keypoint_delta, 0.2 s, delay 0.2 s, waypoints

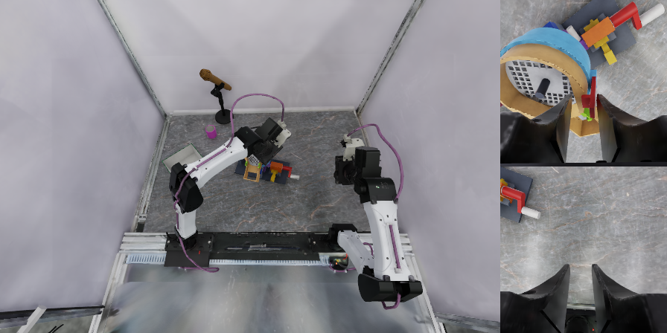R 301 733 382, -4 70 71, 100 -1 6, 27. L 28 771 483, 30 86 42, 65 14 -74, 27. Camera 971, -4 87 50, 100 5 0

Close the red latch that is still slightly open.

R500500499496500501505500502 L483489508498500504492495509
